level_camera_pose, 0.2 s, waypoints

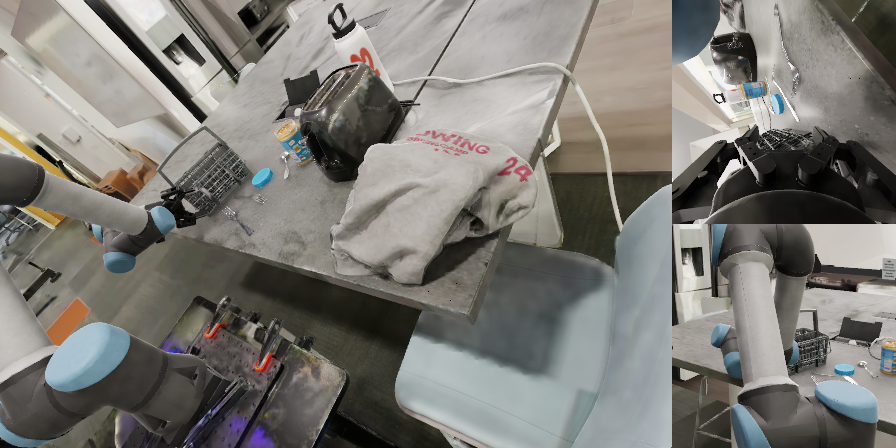R -757 428 867, 82 43 38, -46 89 1, 85. Camera 501, -36 60 71, 86 52 0
R311607467582543538454589501085

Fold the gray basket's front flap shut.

R311605466582542539452587506085
